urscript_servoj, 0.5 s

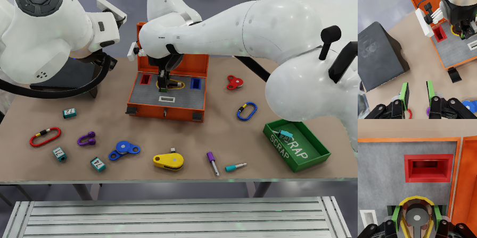R joints 31 44 7 -69 -6 114 -40, 612 34 54, 0 0 -100, 99 -14 0, 49. L joints -16 -26 -9 -146 25 153 -14, 489 210 246, 59 -1 -81, -39 -88 -28, 30. Camera -135 12 713, 66 -3 -75, -2 -100 2
servoj([0.5423, 0.7764, 0.1217, -1.1995, -0.1030, 1.9862, -0.6908]) # right
rq_move(99) # right
servoj([-0.2788, -0.4607, -0.1525, -2.5562, 0.4330, 2.6638, -0.2386]) # left
rq_move(161) # left

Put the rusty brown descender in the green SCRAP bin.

servoj([0.5425, 0.7444, 0.1211, -1.1819, -0.0974, 1.9372, -0.6949]) # right
rq_move(227) # right
servoj([-0.3017, -0.4399, -0.1737, -2.5494, 0.4509, 2.6027, -0.1642]) # left
